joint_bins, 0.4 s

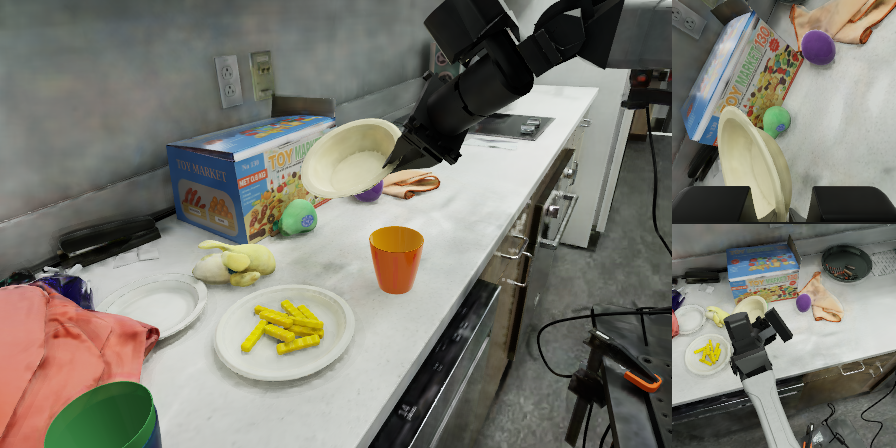R joints -3 107 110 -41 25 69, 521 -64 184, 69 -47 -56, -71 -28 -64, 8. Camera 369 464 373, 37 -81 -45, -92 -39 -4

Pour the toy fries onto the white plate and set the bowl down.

66 125 74 177 55 145 18
